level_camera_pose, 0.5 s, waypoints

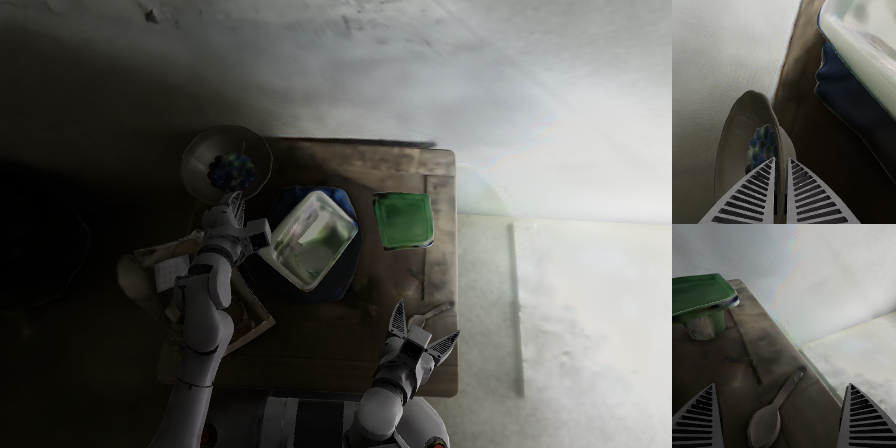R 190 1267 351, 41 57 72, 87 1 -50, 119. L -214 1209 605, 3 57 82, 23 79 -56, 9. Camera 1318, 0 91 41, 100 0 0
R548817338541557572587501450119 L446802401503557582523579444009

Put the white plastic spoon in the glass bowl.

R548817337541557571586500450120 L446801402503556583523580444000
